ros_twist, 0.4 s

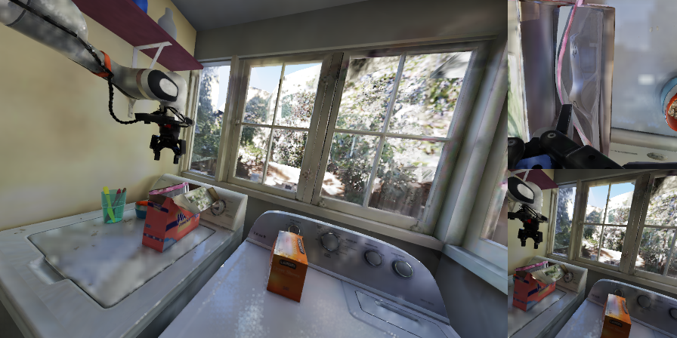R 681 93 332, 0 0 -100, -21 98 0, 88. Camera 263 -471 418, 92 37 -8, 38 -91 17

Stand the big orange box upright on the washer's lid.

twist: {linear: {x: 0.000, y: 0.000, z: 0.000}, angular: {x: 0.00, y: 0.00, z: 0.00}}
gripper: {position: 0.088}
